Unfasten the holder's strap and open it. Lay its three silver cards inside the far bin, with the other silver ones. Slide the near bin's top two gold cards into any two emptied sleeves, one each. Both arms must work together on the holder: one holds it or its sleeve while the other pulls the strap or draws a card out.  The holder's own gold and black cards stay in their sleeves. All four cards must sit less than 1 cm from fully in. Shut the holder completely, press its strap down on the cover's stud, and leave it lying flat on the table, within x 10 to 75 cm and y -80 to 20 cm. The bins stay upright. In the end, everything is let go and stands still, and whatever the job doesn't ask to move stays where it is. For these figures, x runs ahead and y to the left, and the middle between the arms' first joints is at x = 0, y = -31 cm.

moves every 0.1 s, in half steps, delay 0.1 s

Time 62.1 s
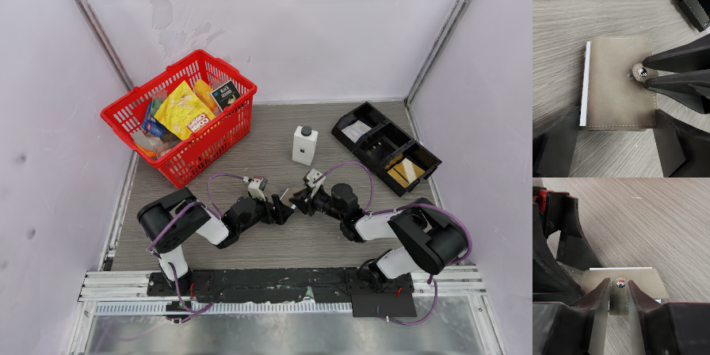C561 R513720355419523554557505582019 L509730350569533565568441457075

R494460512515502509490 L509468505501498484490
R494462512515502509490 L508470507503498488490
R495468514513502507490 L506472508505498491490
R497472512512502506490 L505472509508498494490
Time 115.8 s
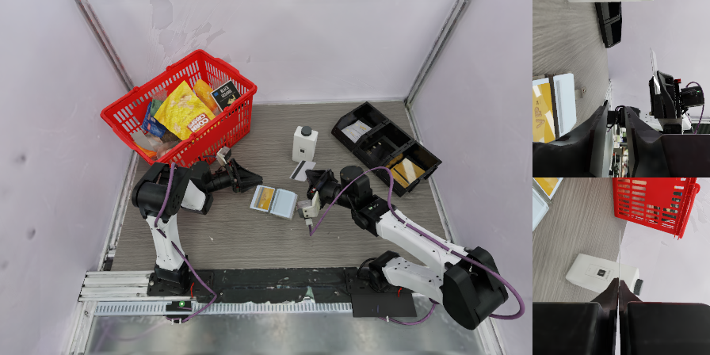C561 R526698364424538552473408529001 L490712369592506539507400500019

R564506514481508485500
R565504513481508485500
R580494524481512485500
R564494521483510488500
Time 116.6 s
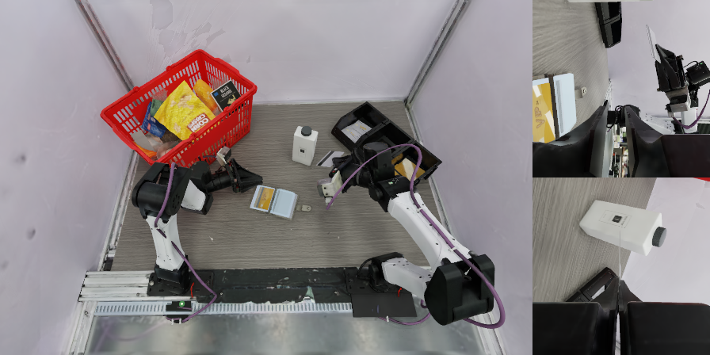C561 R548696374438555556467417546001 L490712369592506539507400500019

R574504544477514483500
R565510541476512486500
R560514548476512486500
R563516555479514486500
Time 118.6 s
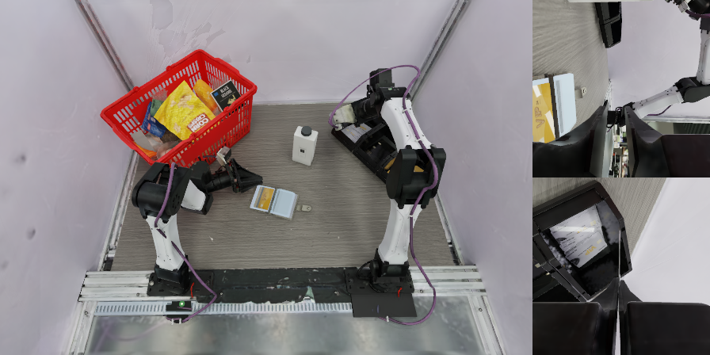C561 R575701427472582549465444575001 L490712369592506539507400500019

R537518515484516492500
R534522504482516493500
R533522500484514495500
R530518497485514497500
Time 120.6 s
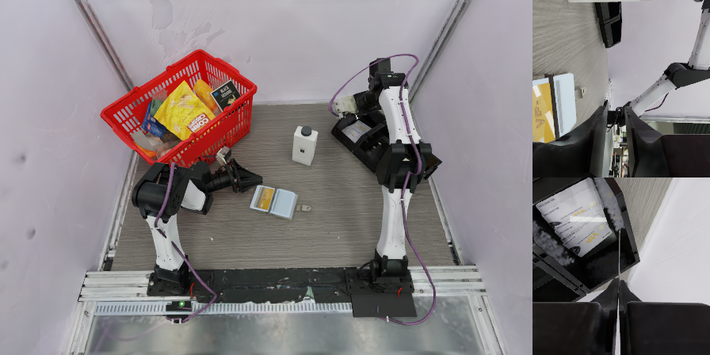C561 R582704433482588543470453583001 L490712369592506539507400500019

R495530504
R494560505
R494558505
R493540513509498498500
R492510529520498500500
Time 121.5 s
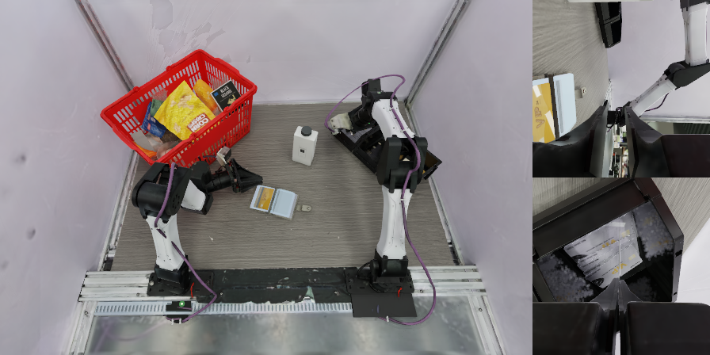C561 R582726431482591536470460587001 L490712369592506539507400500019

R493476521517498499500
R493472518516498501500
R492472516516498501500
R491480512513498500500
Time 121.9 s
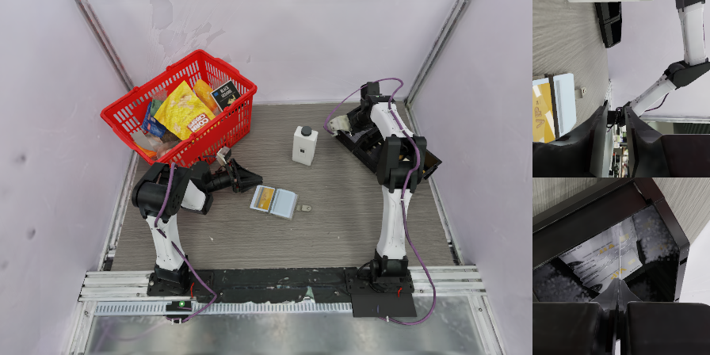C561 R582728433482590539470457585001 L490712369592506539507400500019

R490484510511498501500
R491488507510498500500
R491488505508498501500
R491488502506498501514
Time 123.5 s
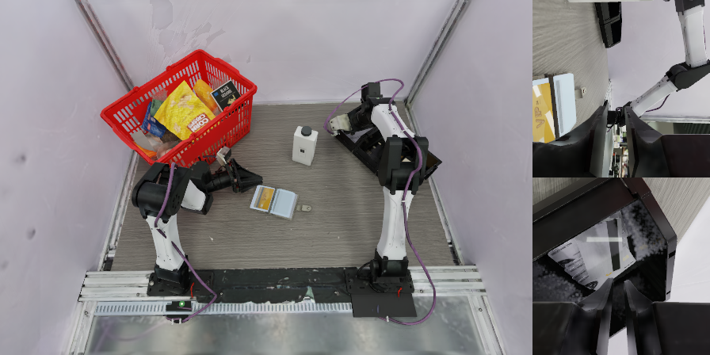C561 R582727434482588544470452583013 L490712369592506539507400500019

R497510500
R499510498
R500508497
R502508499
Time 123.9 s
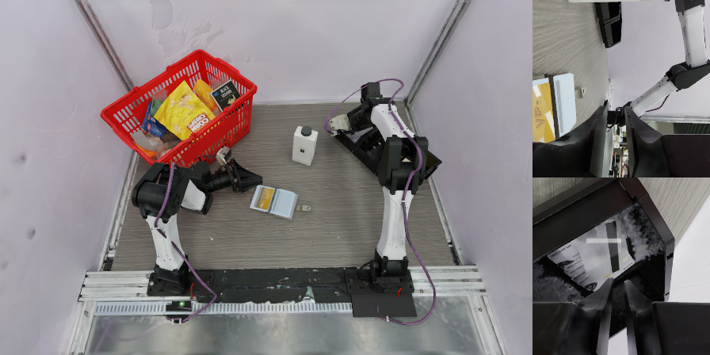C561 R581727434481588544470452583013 L490712369592506539507400500019

R502508499
R502508499
R502508499
R502508499
R502508499
R502508499
R502508499
R502508499
R502508499
R502506499
R502506499
R502506499
R502506499
R500506500
R500502500
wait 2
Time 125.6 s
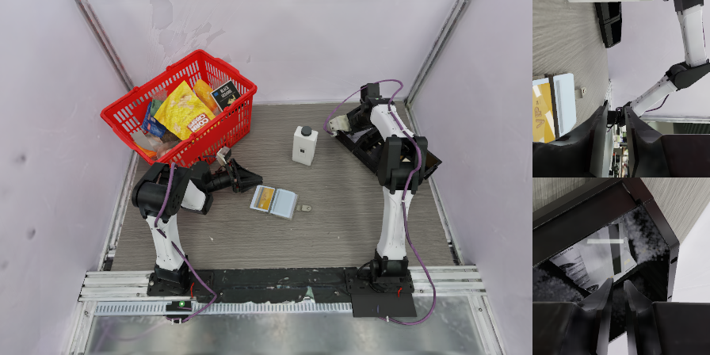C561 R581728434481588543470453583013 L490712369592506539507400500019

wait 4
R498470501
R498442501
R500408503
R498388501
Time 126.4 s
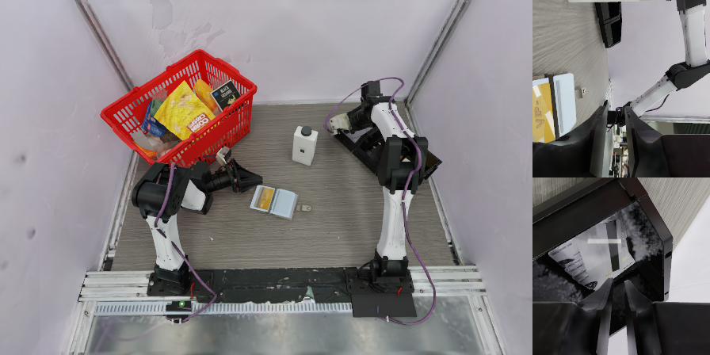C561 R581724435481588544470453583013 L490712369592506539507400500019

R507386482497502500500
R516398462490504500500
R529442440481518507500
R539472429476532511500
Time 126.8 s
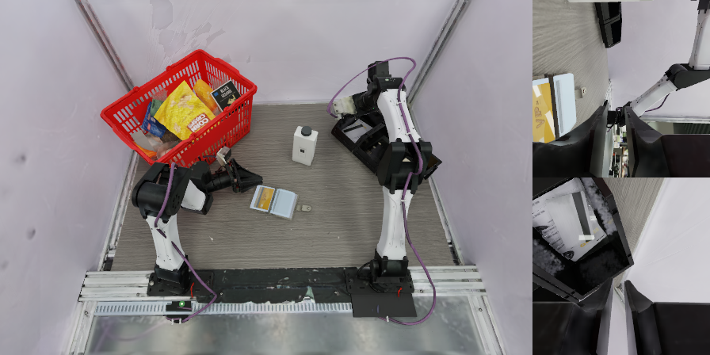C561 R582702436481586548470449581013 L490712369592506539507400500019

R554506416471546518500
R567506407475554520500
R572496404477560520506
R572476407485560519506
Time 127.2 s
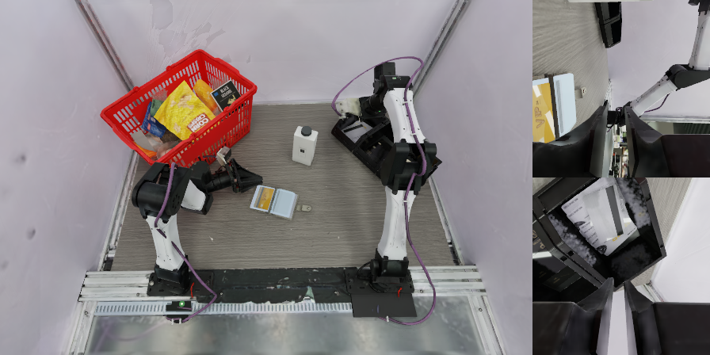C561 R587708426483591537488461591014 L490712369592506539507400500019

R569462416491560517506
R565468414489560519500
R564478413487560520500
R563486411486560521500
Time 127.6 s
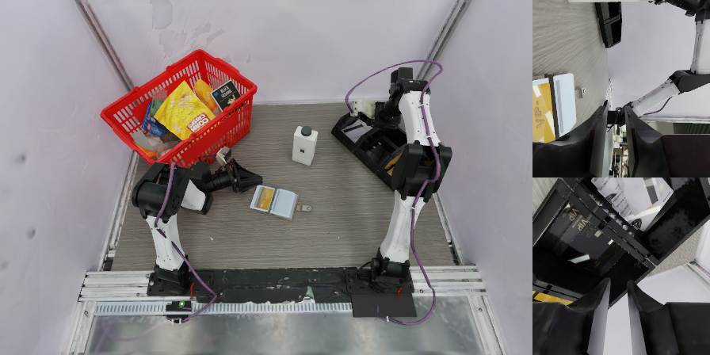C561 R597707414486593534515468594020 L490712369592506539507400500019

R541484433489544516500
R539482432489544516500
R539482429491546517500
R548484415487552520506
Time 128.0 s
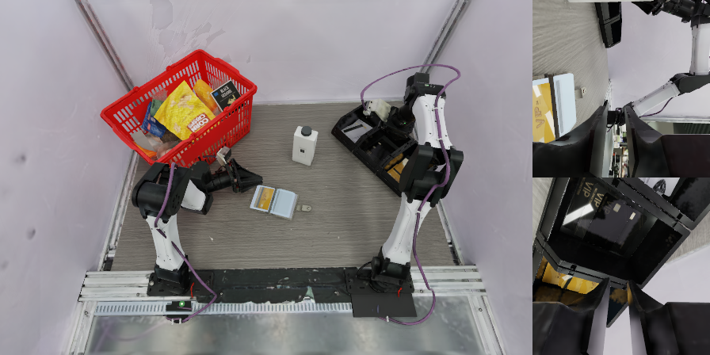C561 R605708405487594530538477590020 L490712369592506539507400500019

R559484406486556521506
R542480430491544515500
R531482436491540515500
R520484441491534515500
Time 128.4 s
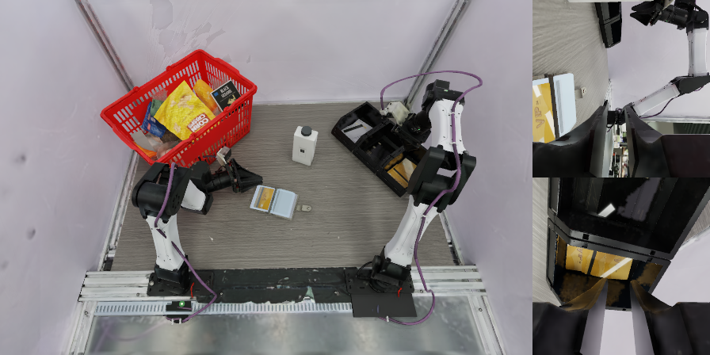C561 R614709395487595527559486579026 L490712369592506539507400500019

R519484440491534515500
R515482448493528511500
R518480451495526509500
R510478457496522508500
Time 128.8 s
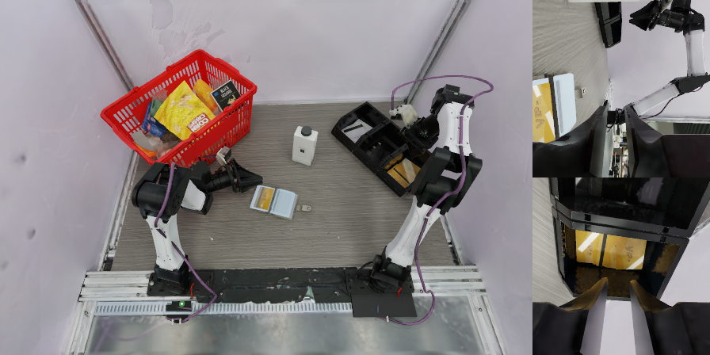C561 R618710390485596524570493571026 L490712369592506539507400500019

R508480458496520508500
R509480460496520508500
R509480463496518508500
R506480465498518507500
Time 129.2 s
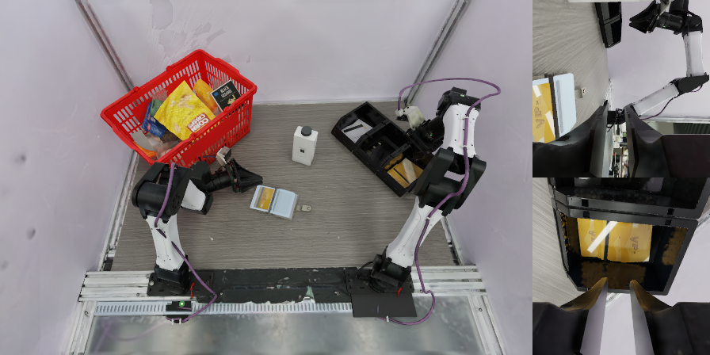C561 R620710387484596523575497566026 L490712369592506539507400500019

R504480466496516505500
R504482466496516505500
R502480470498514504500
R500480474498510504500
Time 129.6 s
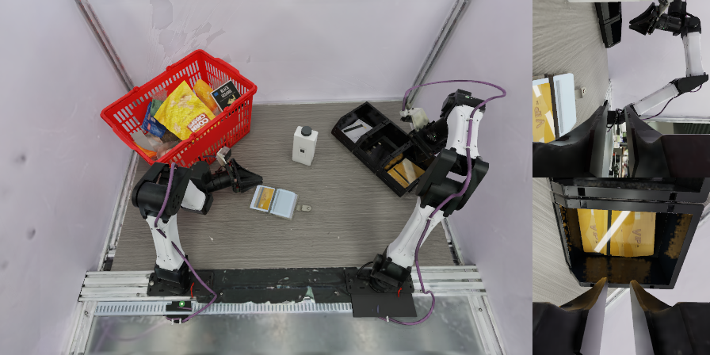C561 R621710385484596522579499562026 L490712369592506539507400500019

R496480478500508503500
R494480479500506503500
R494480482501506502500
R494480482501506502500
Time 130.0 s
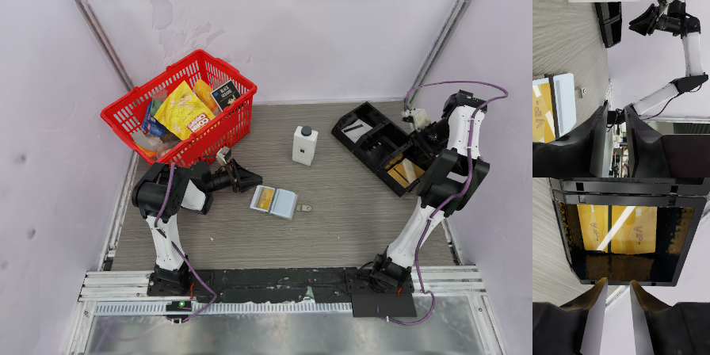C561 R621710384484596521579500561026 L490712369592506539507400500019

R496480485501506502500
R498484491
R501494494
hold
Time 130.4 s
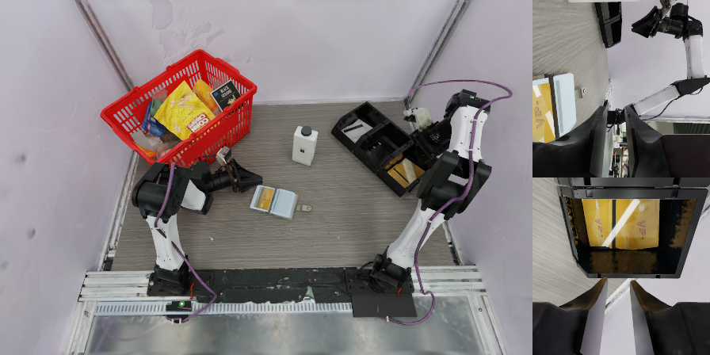C561 R621707382484596523581500559026 L490712369592506539507400500019

hold
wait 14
R504530515505500494491
R509556528510500487491
R510554530510500487493
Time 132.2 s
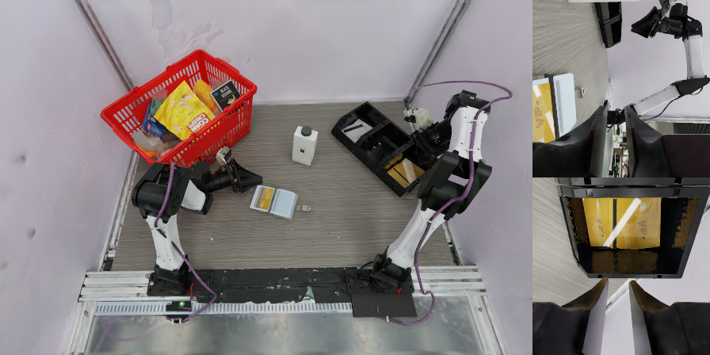C561 R621709381483596522581501559021 L490712369592506539507400500019

R520548548518500478489
R525542564525500473490
R520538555520500474493
R519538551520500477495
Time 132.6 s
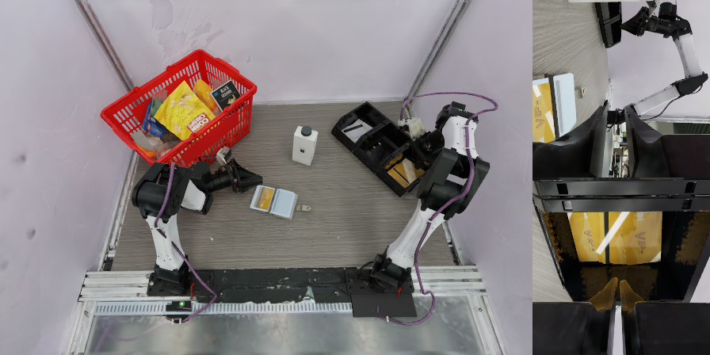C561 R622723384488596524581496559005 L490712369592506539507400500019

R524534550518502478495
R522530541517502482500
R518530534512502486500
R514532532509502488500
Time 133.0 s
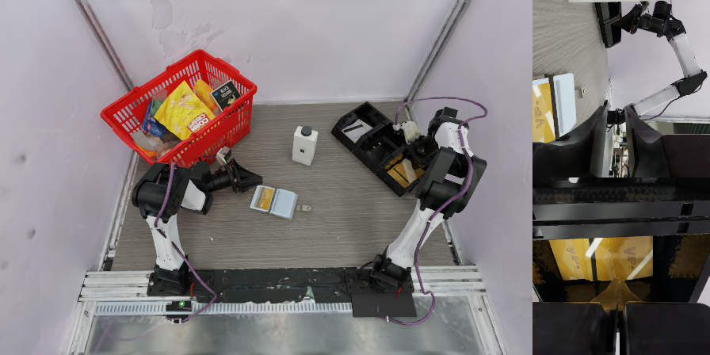C561 R624728388493595530580488558000 L490712369592506539507400500019

R512536526505502491500
R510536520504500492500
R508534517502500493500
R507530515502500493500
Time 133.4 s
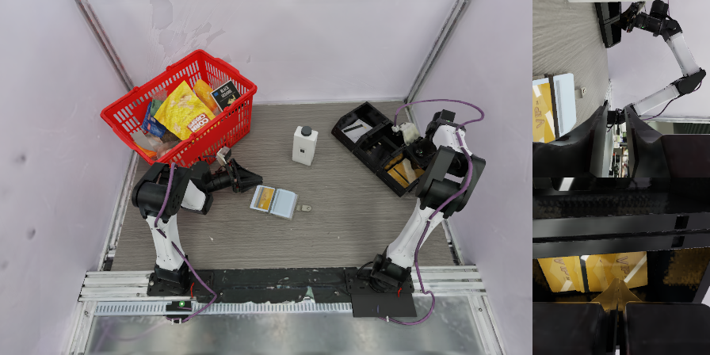C561 R624731389494595532580486558000 L490712369592506539507400500019

R508528517502500493500
R508526514502500493500
R507526512499500493500
R506526511499500493500
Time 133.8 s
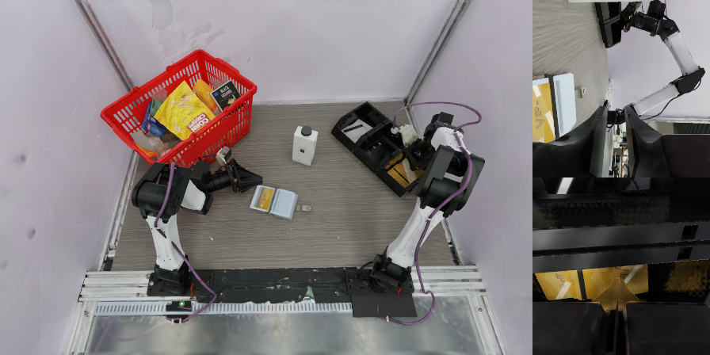C561 R625734390494595532580485558000 L490712369592506539507400500019

R506524511499500493500
R506520511501500494500
R506516511501500494500
R506512511501500494500
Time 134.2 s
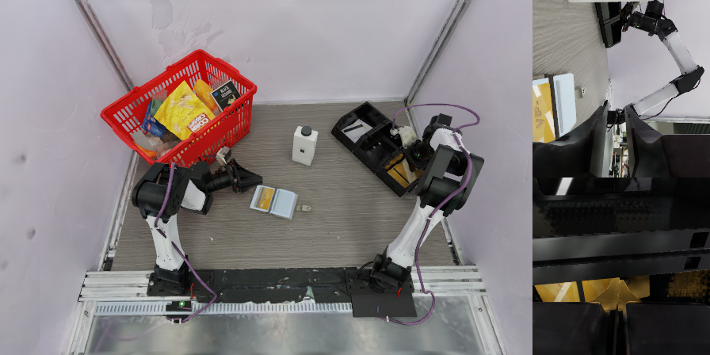C561 R625736390494595532580485558000 L490712369592506539507400500019

R505512509501500494500
R503512508501500494500
R503512508501500494500
R502510506
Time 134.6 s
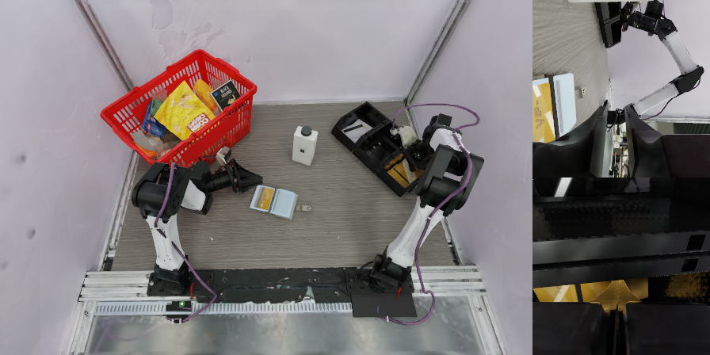C561 R625736390495594533580484558000 L490712369592506539507400500019

R502506506
R500506503
R498506501
R497506500
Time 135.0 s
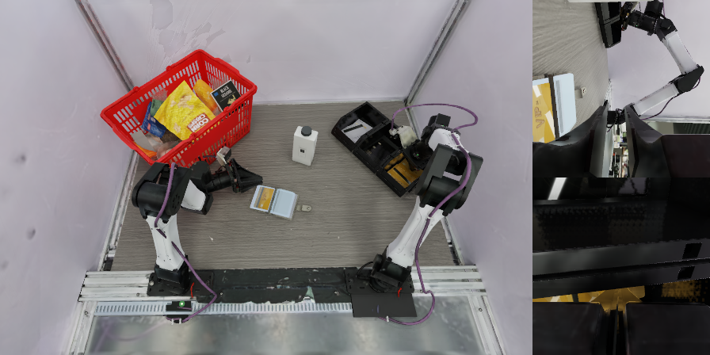C561 R626737392497594533580482558000 L490712369592506539507400500019

R496504498
R498504497
R498504497
R498504497
R498504497
R498504497
R498504497
R498504497
R498504497
R498502497
R487502490
R477502483
R467502477
R458502469
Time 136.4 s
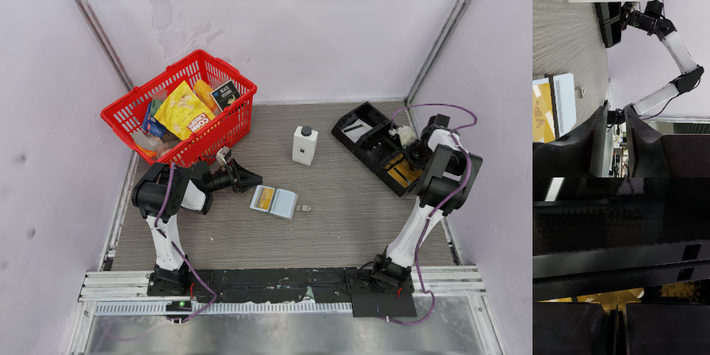C561 R626737392499594535579479557000 L490712369592506539507400500019

R449502464494500505500
R443502458492500506500
R440502455491500507500
R439502451490500510500
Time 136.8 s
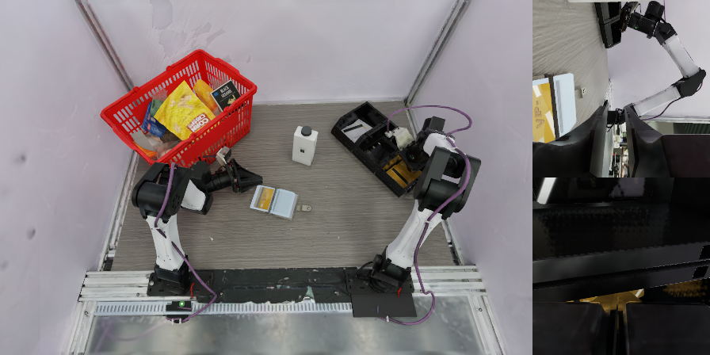C561 R623737390502593537579475557000 L490712369592506539507400500019

R452480454489500511500
R467456460489502511500
R486422463485498517525
R500390467483494521525
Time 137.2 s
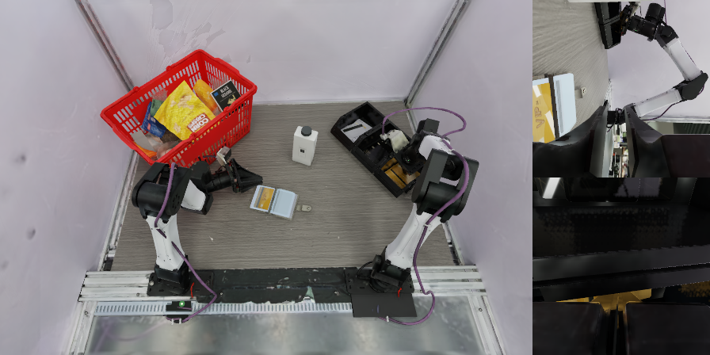C561 R617736385498595531579482558003 L490712369592506539507400500019

R518352478484490525540
R537334482484484528540
R524384469483486523536
R499438456482486519518
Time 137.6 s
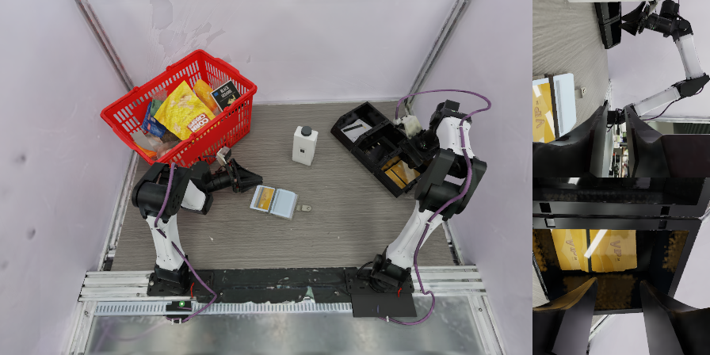C561 R624715389489595529579491560063 L490712369592506539507400500019

R476476450484488515500
R478478469492490509500
R489474489501492504500
R494472495504494502500
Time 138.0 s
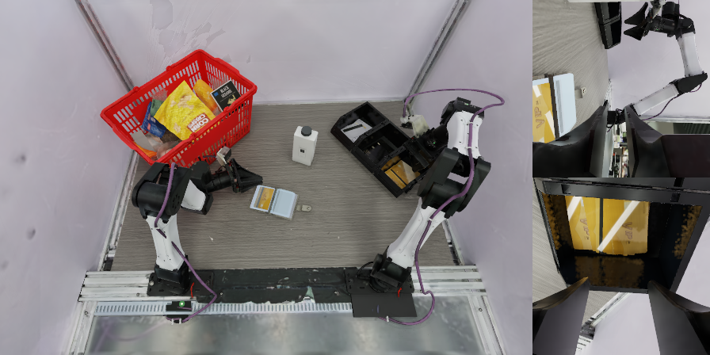C561 R622715382483596520578501562065 L490712369592506539507400500019

R497472500506494501500
R501472502506496498500
R504474505508498497500
R504480505508500497500
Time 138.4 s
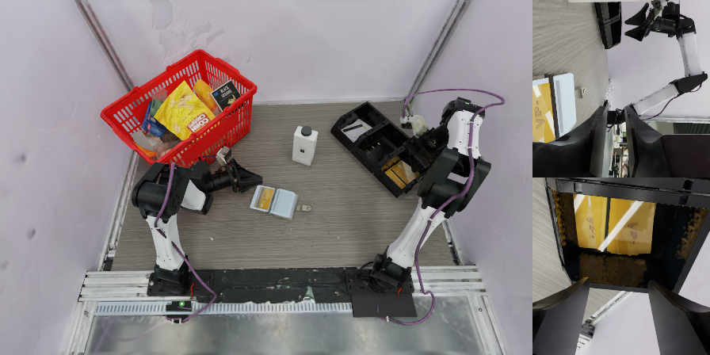C561 R621714382481596519577502564065 L490712369592506539507400500019

R502484503505500496500
R501486502
R501490502
R503496500
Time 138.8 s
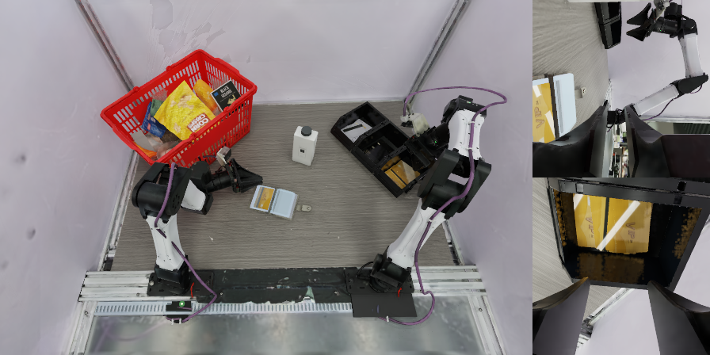C561 R621712382482596521576500565065 L490712369592506539507400500019

hold
hold
hold
R489526506500506500507
R479550512500512500507
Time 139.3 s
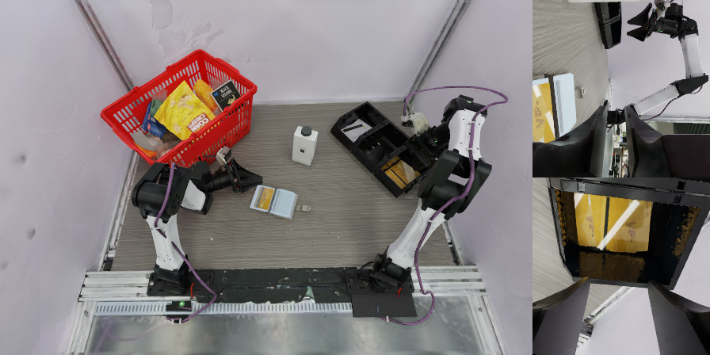C561 R621712382482596521576500565066 L490712369592506539507400500019

R469574516500518500512
R463588521500520500507
R477566523503518498505
R492560522504516495500
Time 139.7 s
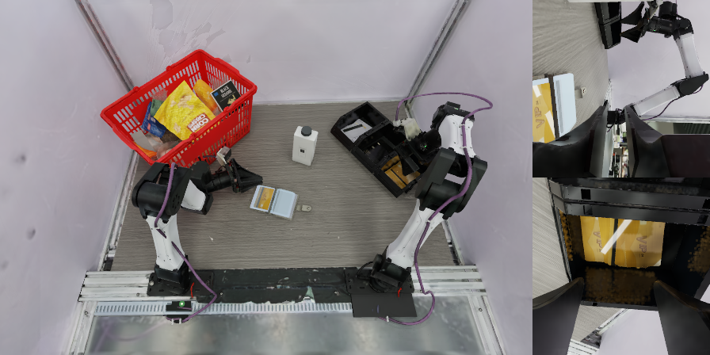C561 R615722383481596520580503560078 L490712369592506539507400500019

R502556519504512495500
R504554512502510496500
R502558506499506496500
R501558504498506497500
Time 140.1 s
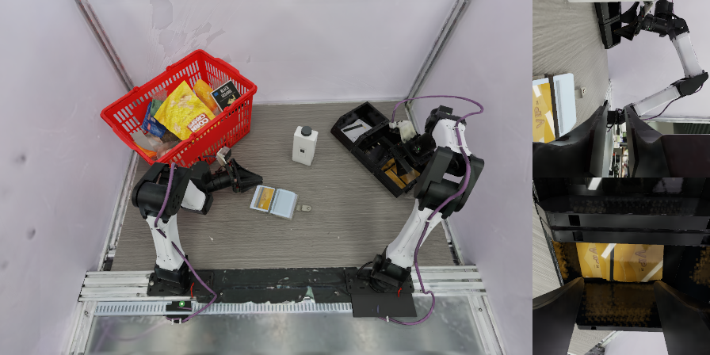C561 R615725385483596524582501558078 L490712369592506539507400500019

R501562502498504497500
R500560500496504498500
R502554499494504499500
R500552497494504499500
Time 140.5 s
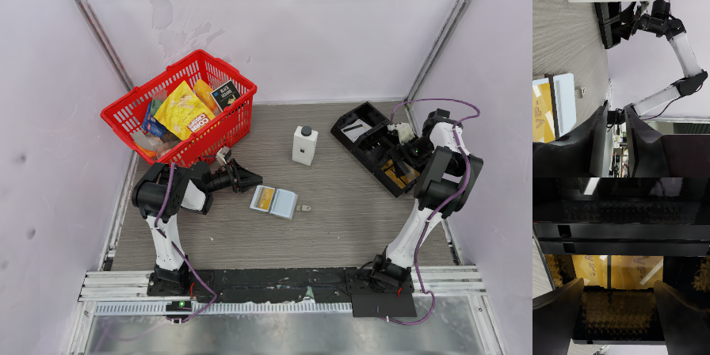C561 R615729386484595526582499557078 L490712369592506539507400500019

R500556497494504499500
R498558494492504499500
R498562491490504500500
R499562493490504500500
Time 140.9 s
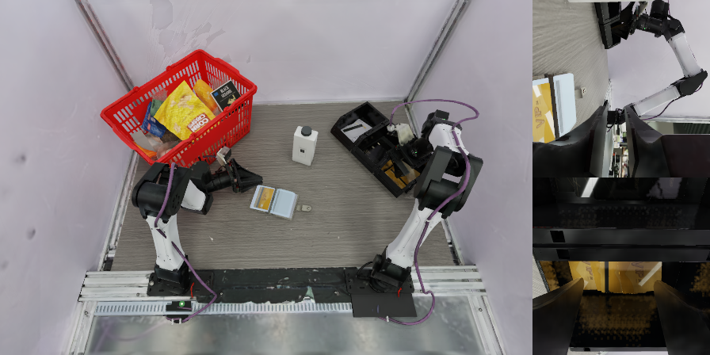C561 R616730386484595527582498557078 L490712369592506539507400500019

R498560491490504500500
R497554490490504500500
R497548490492504499500
R497544490493504501500
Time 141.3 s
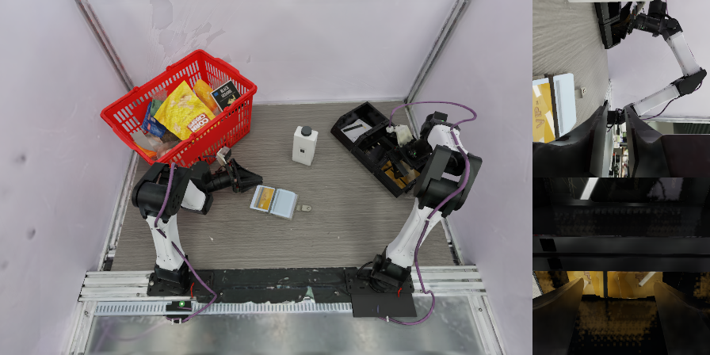C561 R616732386484595526582498557078 L490712369592506539507400500019

R497544490493504501500
R497542490493504501500
R498536491493502501500
R498526494494502499500
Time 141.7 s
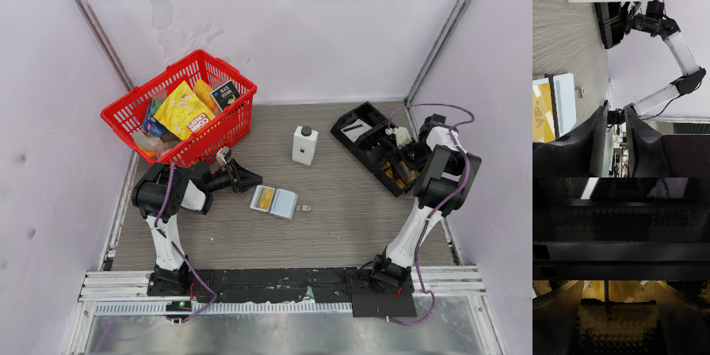C561 R615735386484595525583499556078 L490712369592506539507400500019

R500512500
R499508498
R499508496
R498508494
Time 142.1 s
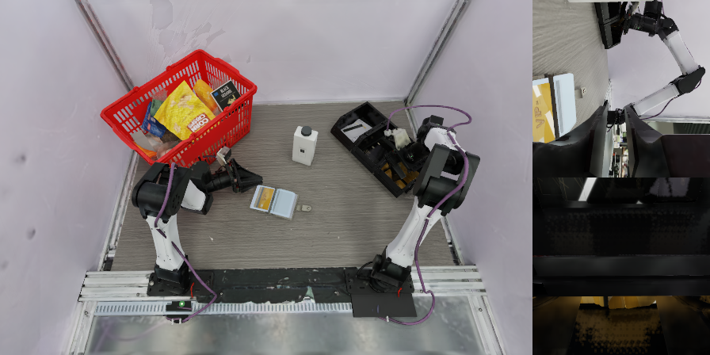C561 R616737386485596525583498556078 L490712369592506539507400500019

R498506494
R498506494
R496506495
R496508495497500500500
R498508494500500497500
R498510494502500496500
R497510492504500495500
R495510494
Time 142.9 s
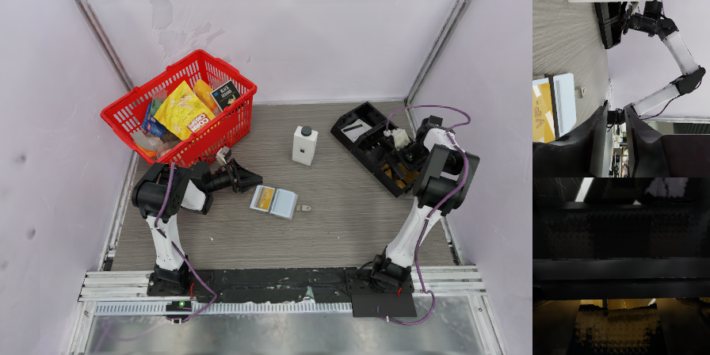C561 R616737386487596526583496556078 L490712369592506539507400500019

R495510494
R495510494
R494510492
R494510492
R494510492
R497510492
R495510494
R494510492
R494510492
R494510492497500500495
R493510491497500500495
